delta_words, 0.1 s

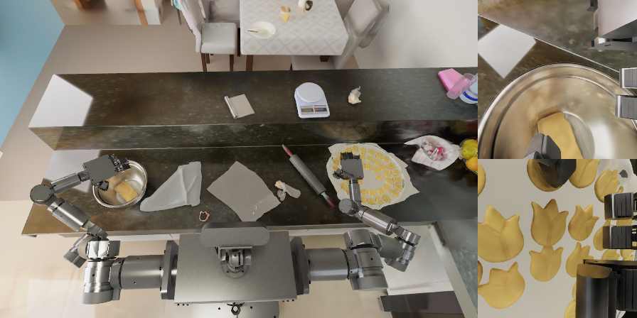R 595 1226 664, 7 96 27, -55 26 -79, 41, tips -61 -66 137, -69 -114 135, -44 -131 133, -6 -90 63. L -573 1063 535, -35 93 12, 45 6 89, 74, tips -58 71 137, -72 152 129, -52 181 130, -11 105 32. Camera 1257, 1 86 51, 100 -2 0

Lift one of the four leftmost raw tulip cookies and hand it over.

R left 3 down 4 tipaway 0 open 3t501500499i500500500m500500500r500500500 L down 3 near 1 tipaway 0 open 2t500500500m500500500r500500500
